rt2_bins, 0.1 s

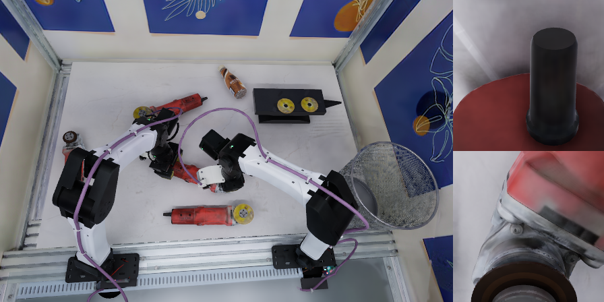R 233 -73 89, 0 -2 -100, 99 17 -1, 26. L 305 107 30, -12 -24 -96, 92 -39 -2, 49. Camera -18 23 925, 39 -10 -91, -6 -99 9

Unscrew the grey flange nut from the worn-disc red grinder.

0 128 128 134 132 124 128 255 128 128 128 128 128 128 236
